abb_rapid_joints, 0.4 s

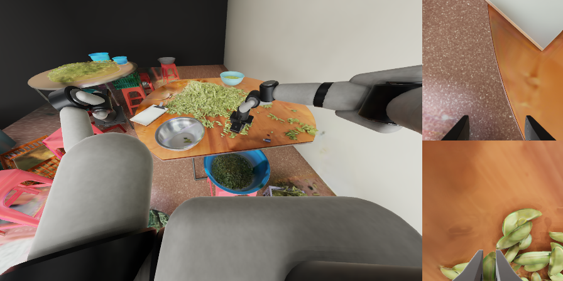R joints -72 32 -72 -78 -18 -26 -71, 534 -86 54, 2 1 -100, 45 89 2, 8. L joints -11 36 37 -110 57 89 19, 520 489 128, 60 21 -77, 34 -94 1, 37. Torso joints 513. Base. Camera 63 60 468, 70 0 -72, 0 -100 0
T_ROB_R: MoveAbsJ [-72.1,31.9,-71.7,-77.7,-18.4,-25.6,-71.1], vmax, fine, tool0;
T_ROB_R: g_MoveTo 8.2;
T_ROB_L: MoveAbsJ [-10.7,35.8,37.4,-110.5,57.5,89.4,19.3], vmax, fine, tool0;
T_ROB_L: g_MoveTo 36.8;
Set_torso [513.5];
Set_base [0.0,0.0,0.0];

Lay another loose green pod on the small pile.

T_ROB_R: MoveAbsJ [-72.1,34.1,-72.6,-81.2,-16.0,-8.9,-66.3], vmax, fine, tool0;
T_ROB_R: g_MoveTo 6.3;
T_ROB_L: g_MoveTo 37.1;
